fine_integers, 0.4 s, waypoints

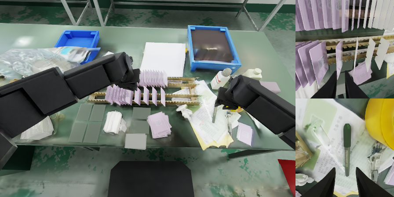R 494 -317 64, 1 5 -100, -37 -93 -5, 35. L 555 84 119, -1 -25 -97, -3 -97 25, 13. Base. Camera 217 24 618, 50 0 -87, 0 -100 0
49406,-31678,6449,-30392,5862,23,3476,55481,8445,11906,28868,-452,-24,1326,0,0,0

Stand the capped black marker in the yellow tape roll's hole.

50251,-33083,4805,-30614,5937,-334,3538,55481,8456,11889,28882,-438,-43,1400,0,0,1
